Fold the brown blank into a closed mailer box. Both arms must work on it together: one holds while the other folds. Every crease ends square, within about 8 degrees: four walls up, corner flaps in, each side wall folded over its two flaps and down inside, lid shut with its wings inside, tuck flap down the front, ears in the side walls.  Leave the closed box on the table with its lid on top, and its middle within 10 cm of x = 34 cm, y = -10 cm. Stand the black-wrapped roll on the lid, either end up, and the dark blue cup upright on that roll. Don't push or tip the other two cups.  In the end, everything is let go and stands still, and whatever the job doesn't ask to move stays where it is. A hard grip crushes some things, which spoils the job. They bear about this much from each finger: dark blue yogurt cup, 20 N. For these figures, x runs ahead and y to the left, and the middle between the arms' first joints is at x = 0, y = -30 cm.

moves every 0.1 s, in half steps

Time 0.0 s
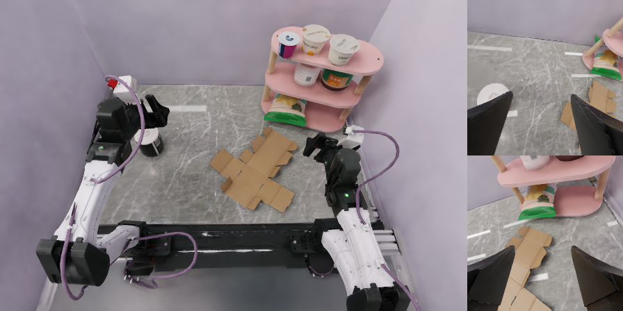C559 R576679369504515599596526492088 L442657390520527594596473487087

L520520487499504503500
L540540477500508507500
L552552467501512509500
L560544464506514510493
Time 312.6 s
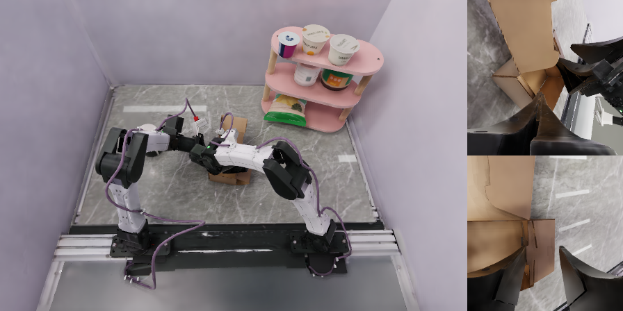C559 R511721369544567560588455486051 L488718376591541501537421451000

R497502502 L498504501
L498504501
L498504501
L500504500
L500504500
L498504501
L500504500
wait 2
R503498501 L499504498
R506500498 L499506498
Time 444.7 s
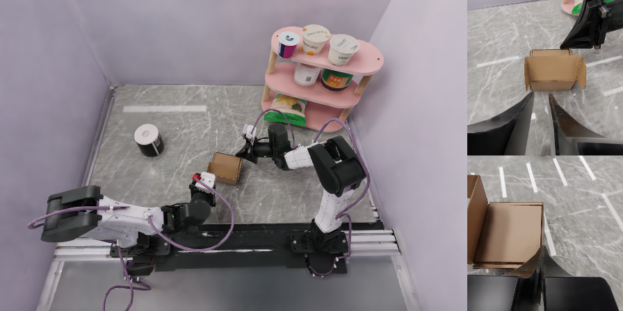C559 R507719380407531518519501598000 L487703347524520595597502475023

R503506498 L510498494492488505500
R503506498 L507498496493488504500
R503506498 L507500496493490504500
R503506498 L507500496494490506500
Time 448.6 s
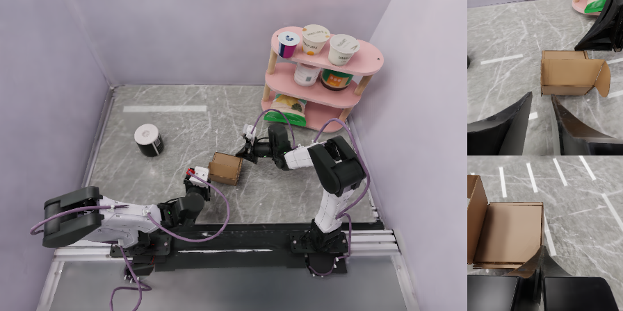C559 R507719380407531518519502598000 L481706353521520596598503478029

R503506498 L499504498
R503506498
R503506498
R503506498
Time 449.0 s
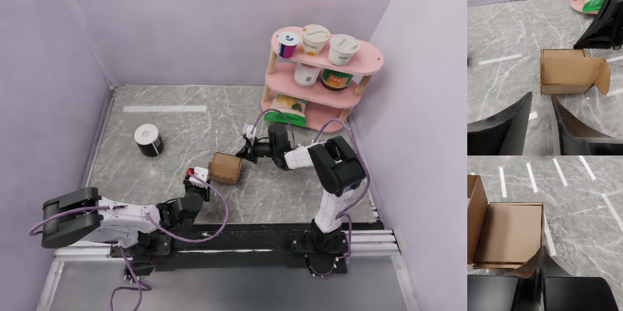C559 R507719380407531518519502598000 L481706353523520595597502477029

R503506498
R503506498
R503506498
R503506498
R503506498
R503506498 L500506512
R503506498 L501510521
R503506498 L503510519
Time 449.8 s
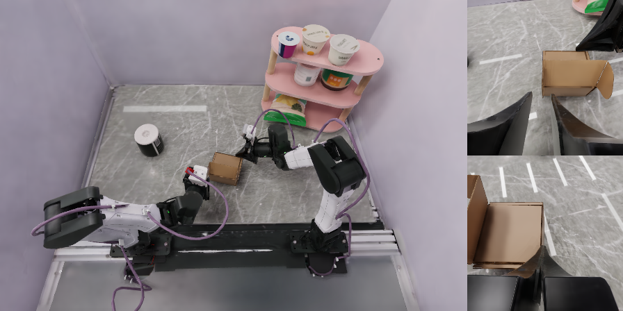C559 R507719380407531518519502598000 L480707355521520596598502478029

R503506498 L507512519
R503506498 L512508516
R503506498 L511508517500506500500
R503506498 L511506514
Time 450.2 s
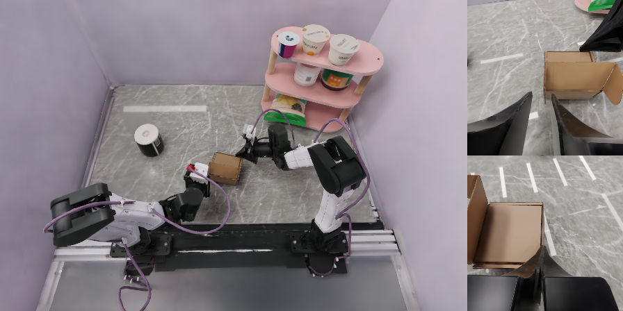C559 R507719380407531518519502598000 L480708358521521596598503478029

R503506498 L511504514
R503506498 L511506514
R503506498 L512508516
R503506498 L512506511498504501500
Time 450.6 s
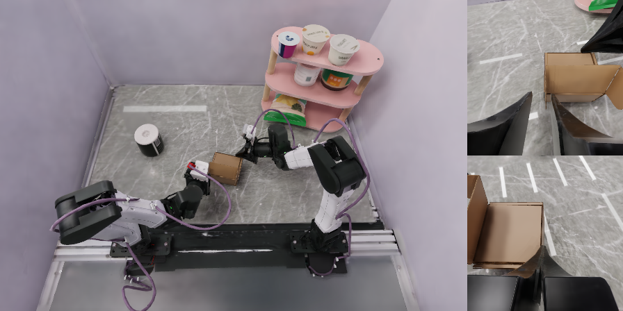C559 R507719380407531518519502598000 L480710360521521595597503478029

R503506498 L512500507
R503506498 L512496504
R503506498 L511496502
R503506498 L511494502
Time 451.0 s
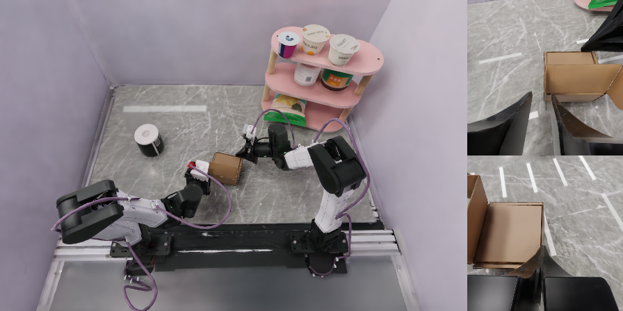C559 R507719380407531518519502598000 L480710360522522595597503477029

R503506498 L509494504
R503506498 L509494504
R503506498 L509494504
R503506498 L507494503
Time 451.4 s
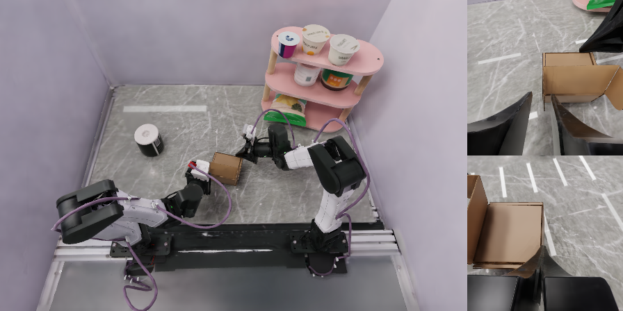C559 R507719380407531518519502598000 L481710360523522595597502476029

R503506498 L506498501
R503506498 L502502499500500500480
R503506498 L500502500500500500480
R503506498 L500500500500500500485
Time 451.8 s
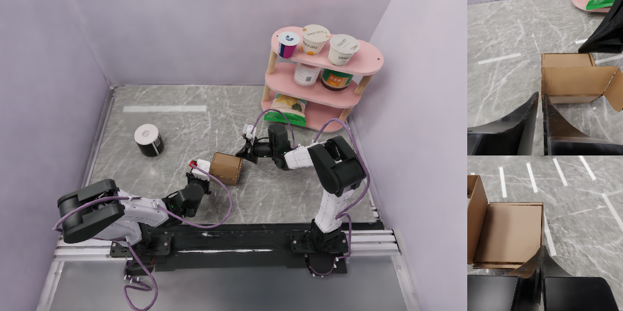C559 R507719380407531518519502598000 L482710360523522595597503476010

R503506498
R503506498
R503506498
R503506498
R503506498 L500498500500500500490
R503506498 L500498500500500500490
